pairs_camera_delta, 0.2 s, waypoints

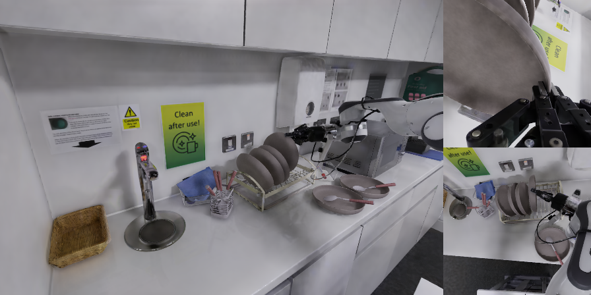R 310 -53 1016, -100 8 -1, -5 -69 -72, 6. Camera 555, 0 -94 -33

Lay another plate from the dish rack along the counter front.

position x=+9 y=-42 z=-31 rotation rx=-1.4 ry=-0.9 rz=-0.4 grip=-6
